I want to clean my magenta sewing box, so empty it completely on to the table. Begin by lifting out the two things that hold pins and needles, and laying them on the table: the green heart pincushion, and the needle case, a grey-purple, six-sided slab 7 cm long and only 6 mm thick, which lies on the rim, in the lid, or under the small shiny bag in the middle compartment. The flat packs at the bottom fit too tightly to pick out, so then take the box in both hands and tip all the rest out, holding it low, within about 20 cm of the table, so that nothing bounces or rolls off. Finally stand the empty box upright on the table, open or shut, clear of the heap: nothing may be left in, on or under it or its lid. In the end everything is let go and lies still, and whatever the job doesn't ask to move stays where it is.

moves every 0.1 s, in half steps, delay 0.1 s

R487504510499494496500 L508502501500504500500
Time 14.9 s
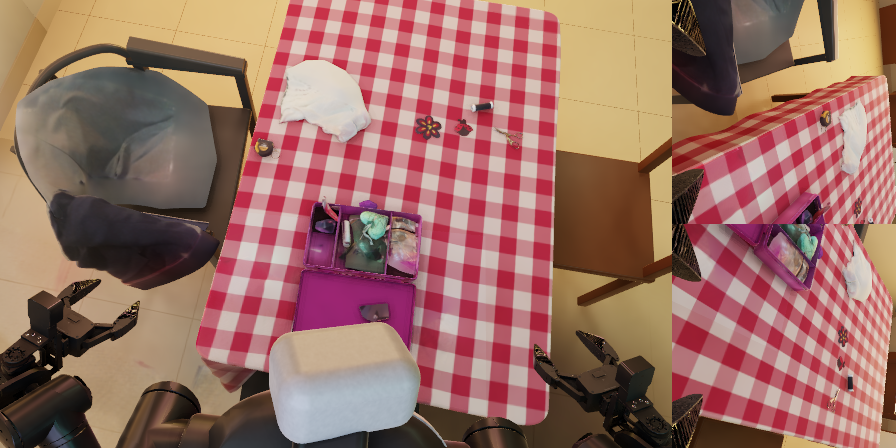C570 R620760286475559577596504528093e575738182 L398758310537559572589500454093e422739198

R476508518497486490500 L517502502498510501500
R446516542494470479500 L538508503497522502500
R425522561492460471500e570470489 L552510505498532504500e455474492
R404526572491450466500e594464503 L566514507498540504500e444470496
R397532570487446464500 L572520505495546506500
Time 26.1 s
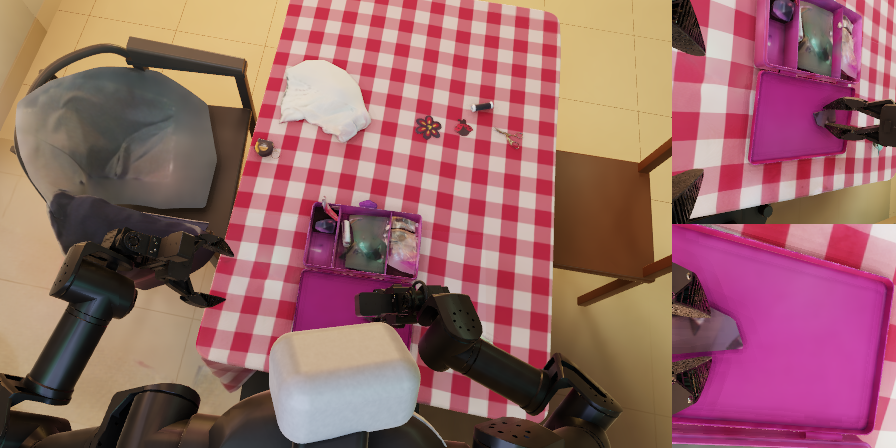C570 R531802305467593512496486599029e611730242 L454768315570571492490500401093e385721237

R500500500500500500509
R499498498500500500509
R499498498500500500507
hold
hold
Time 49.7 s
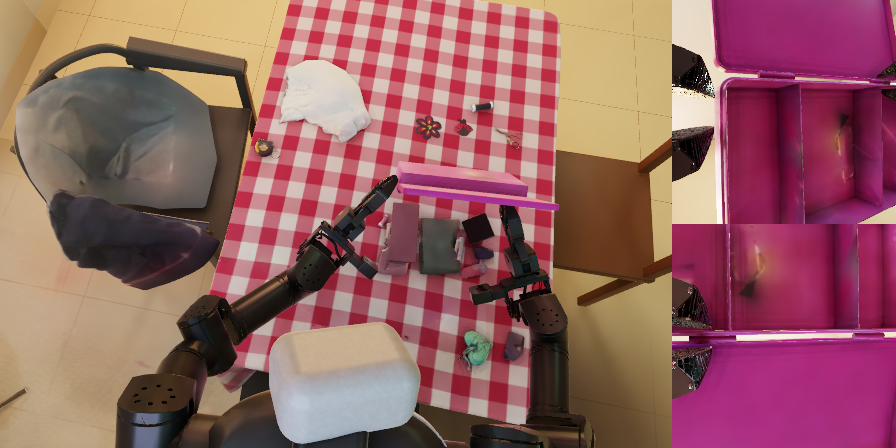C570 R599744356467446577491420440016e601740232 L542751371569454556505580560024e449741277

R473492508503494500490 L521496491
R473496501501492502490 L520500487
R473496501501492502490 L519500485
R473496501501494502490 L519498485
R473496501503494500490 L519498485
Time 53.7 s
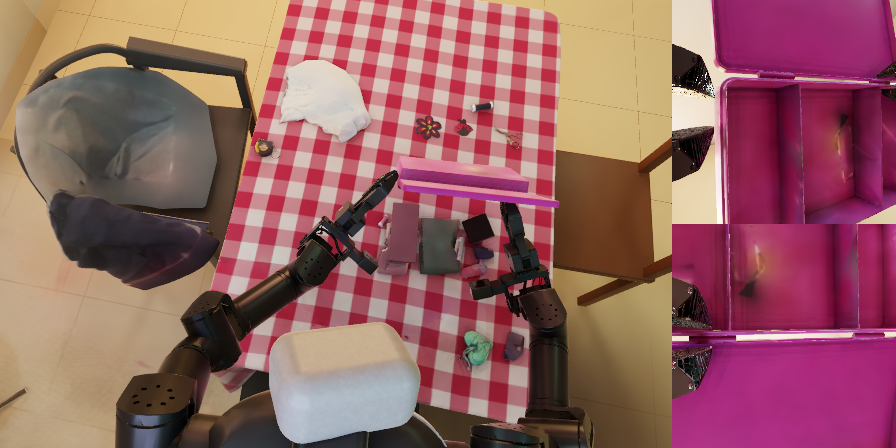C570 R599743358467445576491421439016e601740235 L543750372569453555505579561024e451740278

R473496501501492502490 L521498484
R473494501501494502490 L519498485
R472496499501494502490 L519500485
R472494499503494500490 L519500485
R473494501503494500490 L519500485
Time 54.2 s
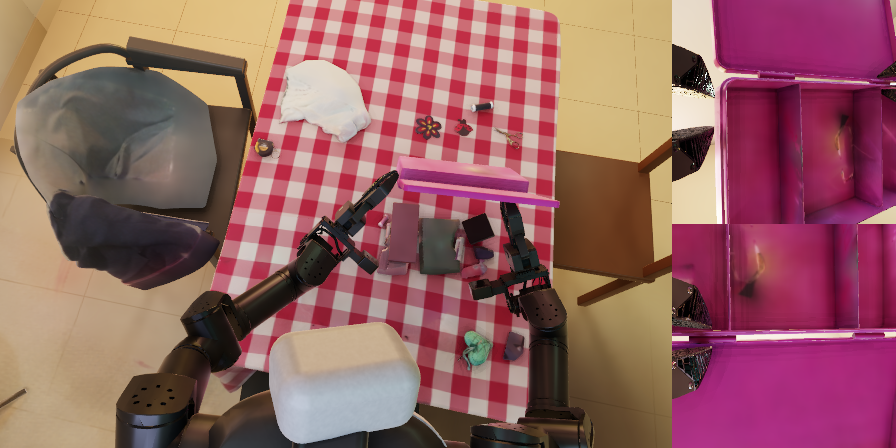C570 R599743358467445577491421439016e601740235 L543750372569453555505579561024e451740278

R473494501503492500490 L521500484
R468494502496492501490 L521500484494506502500
R464492503488494501490 L521500481488506501500
R460486501475492504490 L515498473473506501500
R459484499464492505490 L512496470461508502500
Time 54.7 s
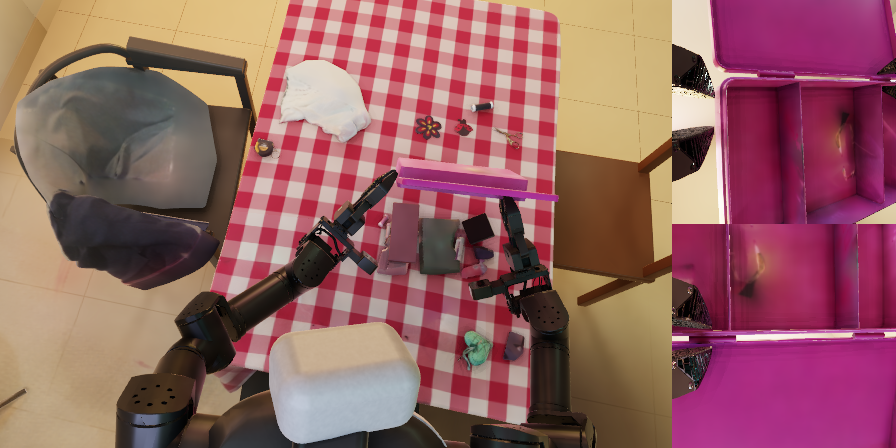C570 R599743359468451581492416446016e602739231 L542751374569458560503583555024e446741277

R452476494454492506490 L506490459450510501500
R448478495445492507490 L502490458443508501500
R448476492448492508490 L500486454444508500500
R448476492451492508490 L501484456447508501500
R449478494462492507490 L505484461460508501500
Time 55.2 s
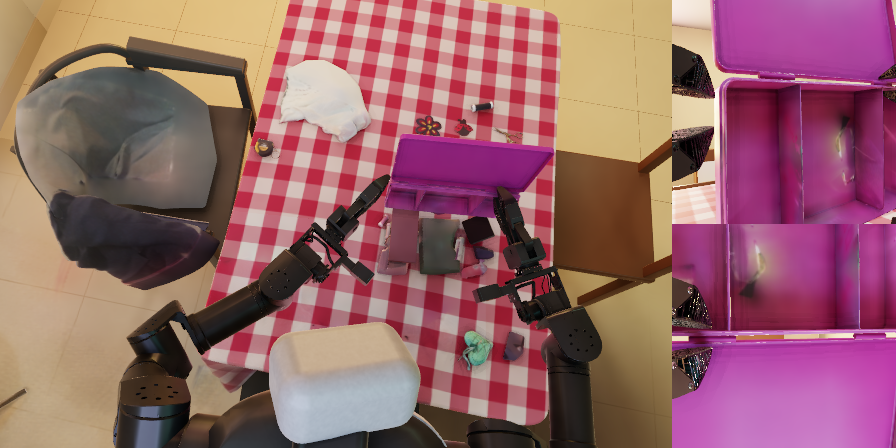C570 R595743360471494595498400493016e607736215 L538752370570495572499600508024e427742270

R452476494475492504490 L507482467470506501500
R444486496474492505490 L498492468467506500500
R434486496469492506490 L489492466466506499500
R415496495459490506490 L470502465456506499500
R402510495451490508490 L456514460446506502500
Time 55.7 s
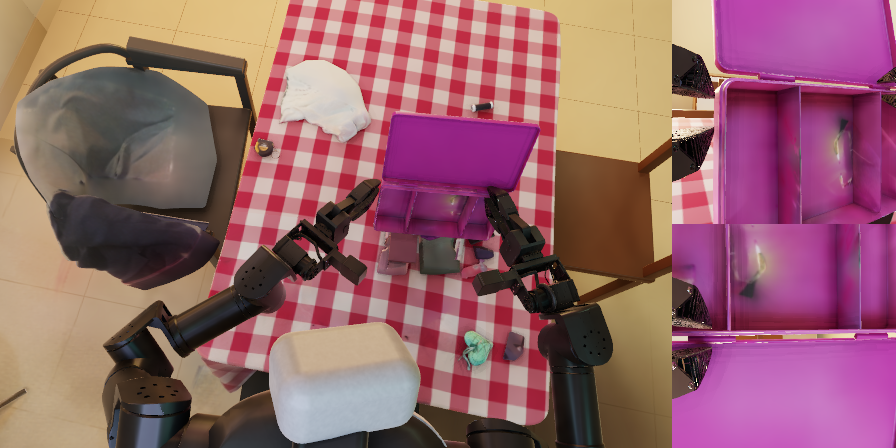C570 R589744360471526592503404528016e609734215 L531754366569522569496596473024e418739268

R392516495446490509490 L446516463441504503500
R389516495445492510490 L445516465441504503500
R391514494447492511490e475514601 L446512466443504501500
R392512495450492511490 L449508467446504502500
R408508498460492511490 L461502472457504500500e496492508
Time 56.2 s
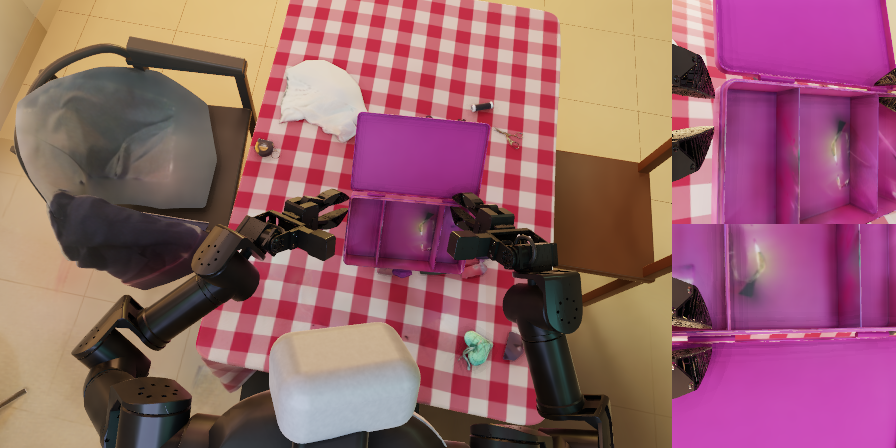C570 R573754357468566569509430571016e608735231 L515762359568555548493570429024e409735268

R420504499471492508490 L474498477466504499500e502496509
R425508495479492506490 L480506475475504497500
R422512495485492507490 L477510477482504496500
R398530483478492507490 L453524466476504498500
R376542475473494508490 L430536458470504501500
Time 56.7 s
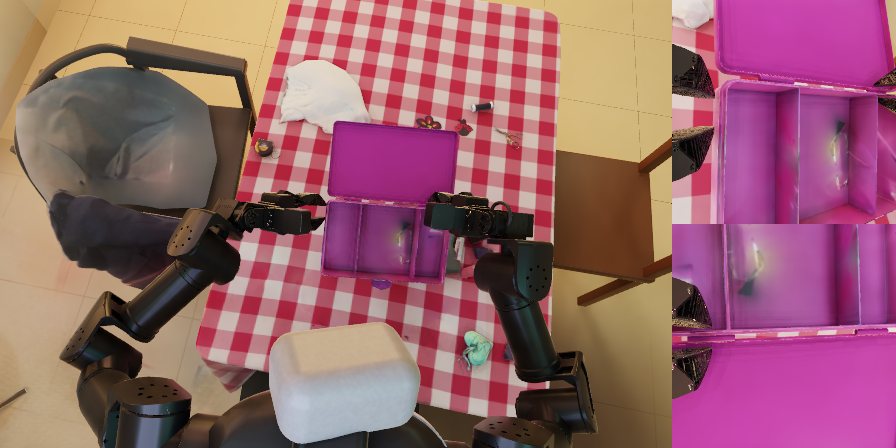C570 R559761356465582545512456589016e601735249 L501766354566570529492544411024e405731269

R359546468471492508490 L414540455467504500500
R355550463468492507490 L411542450466504499500
R355548463466492509490 L409542452466504499500
R355548461467492510490e441490558 L411542450465504497500e477488480
R358548458476492508490e449492545 L412546449472504497500e479492473
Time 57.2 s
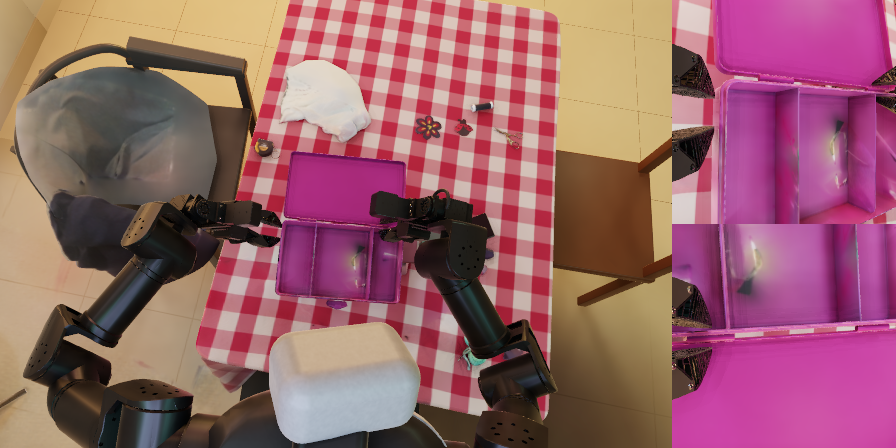C570 R532776348461590519514485598016e586738260 L474778345563577507491515402024e395726263

R363548454482490506490 L418550447478502497500
R375552453486492505490 L429554448484502495500
R390552456491492505490 L443556453488504494500
R421554467496492505490e473506501 L476558466494504495500
R447552481499494506490e490504497 L501558479498502494500
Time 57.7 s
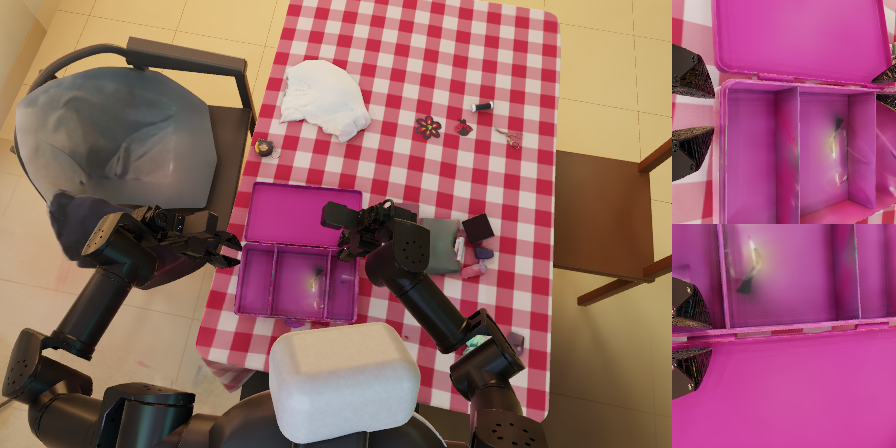C570 R509792339460591507513499599016e574739264 L451793335561579495491501400024e390723257

R472534487498494504490 L515544486498504491500
R480518490499494506490 L511534489497504492500
R491508492501496504490 L502516499499504496500
R503504490 L494508502
R503504490498498501517e518492504 L490506503
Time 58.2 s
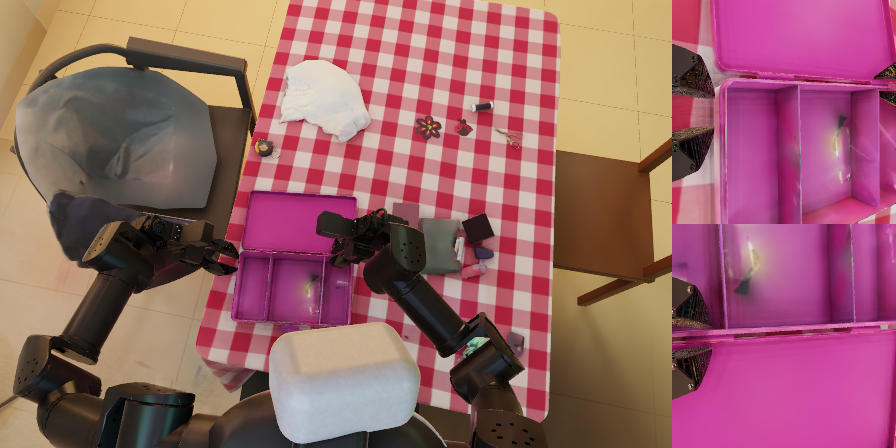C570 R507799338458591506511498599016e575740263 L448802334563577493490500401024e392726257

R499502493498500501518e516490508 L485508504
R500502497499498498515 L491504502e507508499
R498500501502498499507
hold
hold
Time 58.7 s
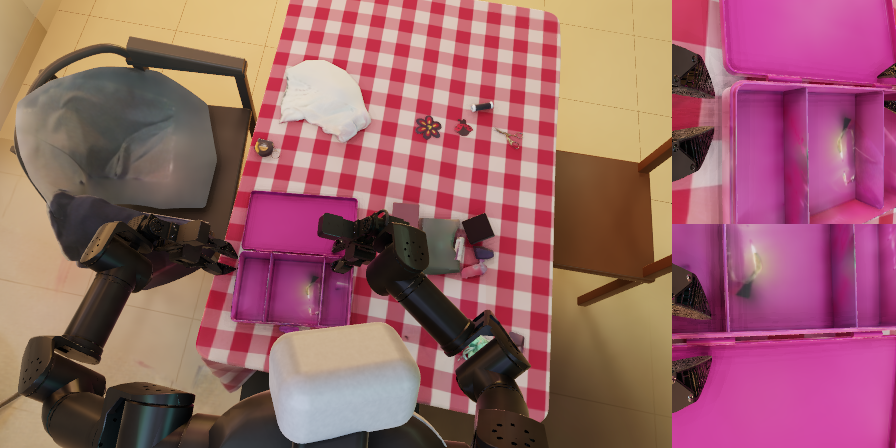C570 R507800337457590505510500599032e577738264 L447803334564577493489500401024e393727257

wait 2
R507482499 L491488502
R514466499 L484476502
R522442503 L464446505
R525424503 L450424504
R539402505500502497500 L435410505503498500531
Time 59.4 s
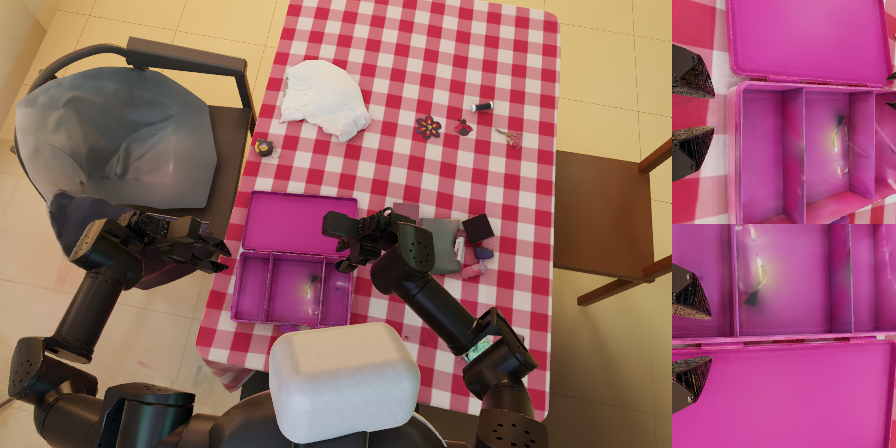C570 R510792336458591504510500600032e581736265 L442796334564576492489499401024e390723256

R552390502501500494500 L433406499503500500531
R579404504502500483522e569430540 L432412494501500502540
R604426500501500472522e578414541 L437416494501500502537
R617434497500498467534 L455440494501500502536
R616436499501498469524 L470462498501500502524
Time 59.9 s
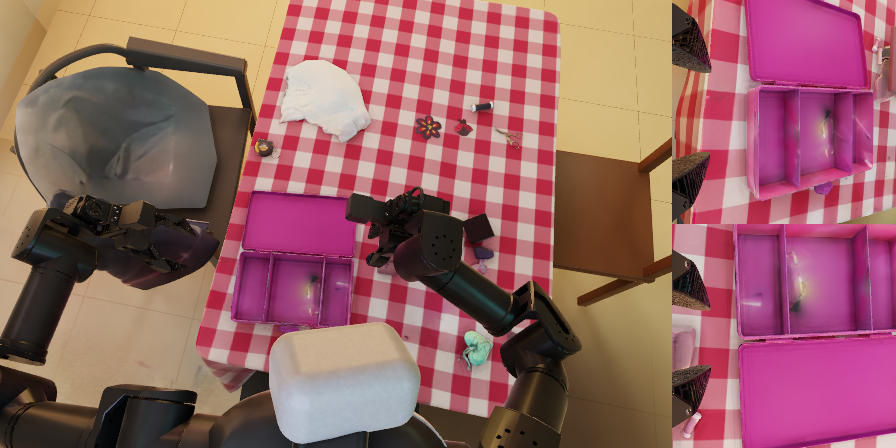C570 R530771334471596502511501599052e596722273 L426774333564576493490500401074e381711253

R613440498499498470531 L488484497500500500512
R607444498499500470521e560402512 L497494500
R578458500501500479519e545418508
R551468501502498486511
R520486500499498493506
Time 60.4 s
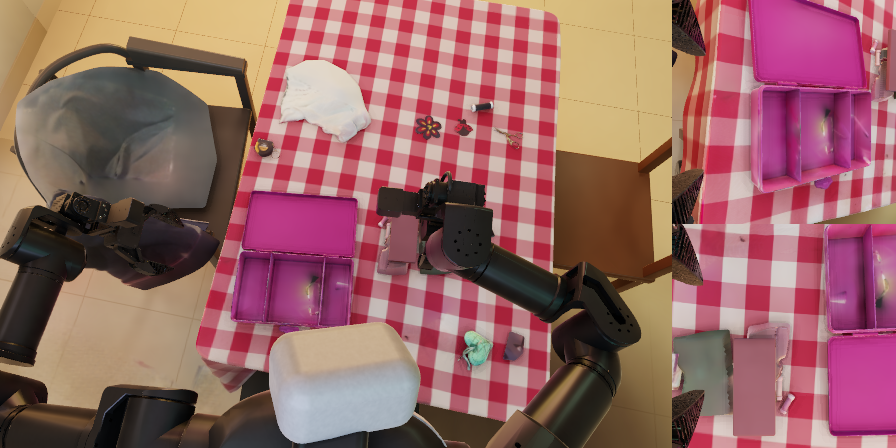C570 R554759333493600501511500599087e609703275 L424771333564576494490500401093e379708252

R504494502
hold
hold
hold
hold
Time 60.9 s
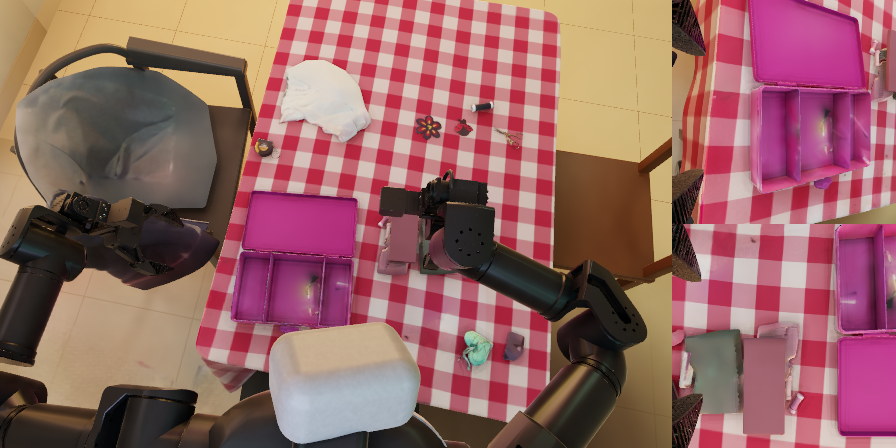C570 R557757333496600501510500600092e610700275 L424771333564576494490500401093e379708252

hold
hold
hold
hold
hold
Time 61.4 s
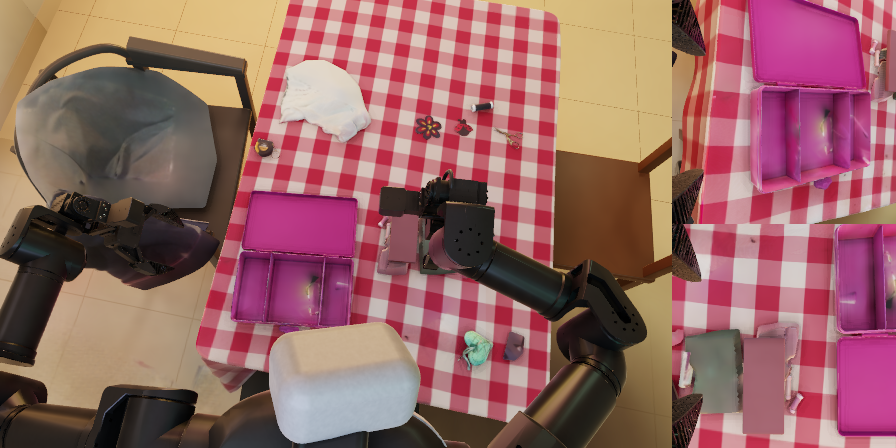C570 R557757333496600501510500600092e610700276 L424771333564576494490500401093e379708252

hold
hold
hold
hold
hold
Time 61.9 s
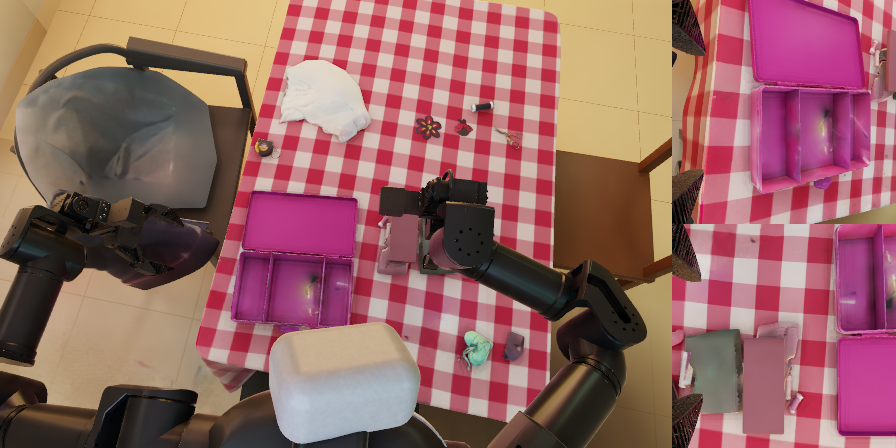C570 R557757333496600501510500600092e610700276 L424771333564576494490500401093e379708252

done
